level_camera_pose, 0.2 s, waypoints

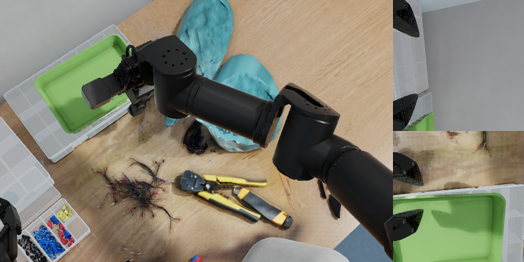R -171 1056 512, -30 95 12, -52 -27 81, 41. L -427 895 215, -52 26 82, 84 0 54, 92. Camera 1126, 0 92 38, 100 0 0
R457764378470595512448473581041 L393724304448526582584500554092

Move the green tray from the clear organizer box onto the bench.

R457764378470595512448473581000
